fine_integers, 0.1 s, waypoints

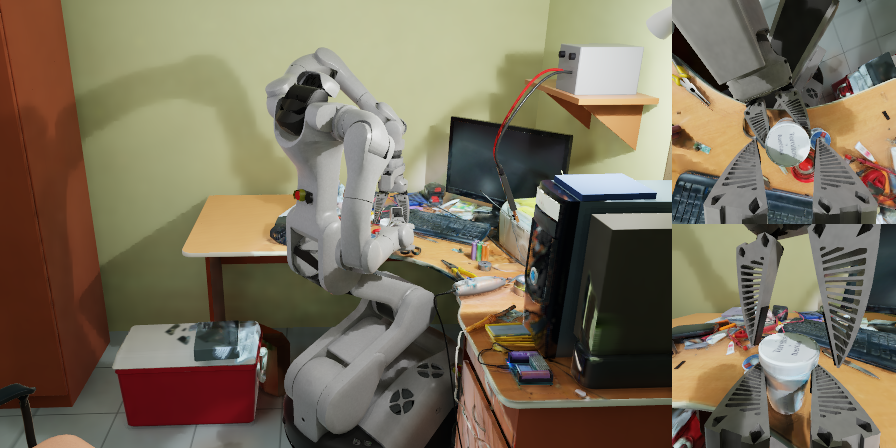R 150 120 49, 55 76 -35, 81 -59 0, 79. L 148 112 103, 0 0 -100, -54 84 0, 100. Base. Camera -1286 -1387 848, 58 74 -34, 79 -62 0
15014,11998,4936,-19812,-10065,-13774,7864,14795,11239,10289,8798,-30138,40,10024,0,0,0

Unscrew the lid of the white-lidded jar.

14983,11963,4866,-19821,-10081,-13750,3762,14795,11239,10289,8790,-30015,84,9869,-81,37,0
